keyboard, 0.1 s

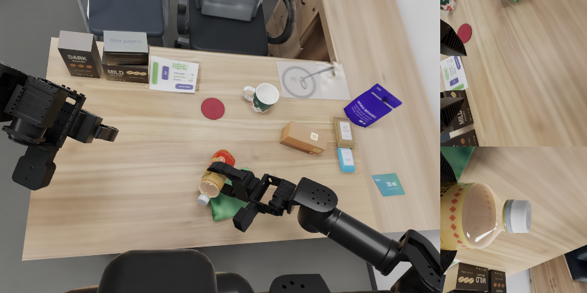R 155 840 199, -70 62 37, -42 -77 48, 76. L -145 631 251, 16 94 31, -92 2 40, 54. Camera 946, 20 92 33, 98 -21 0

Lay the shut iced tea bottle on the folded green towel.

R> d6 s3 i1 q1 l1 x41
